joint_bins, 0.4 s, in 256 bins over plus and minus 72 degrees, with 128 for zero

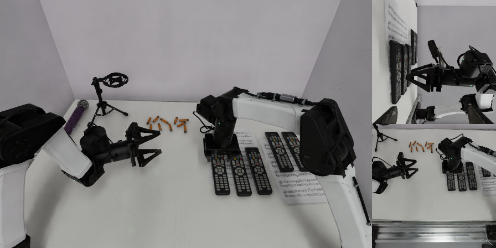R joints 41 129 111 -68 2 39, 345 -106 70, 6 1 -100, -4 100 1, 62. L joints -27 116 39 78 44 -91, 347 99 138, 34 -94 -1, 1 -1 100, 78. Camera -176 7 670, 76 0 -65, 1 -100 2

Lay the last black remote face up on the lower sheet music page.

128 129 129 127 128 128 169 128 128 128 128 128 128 214
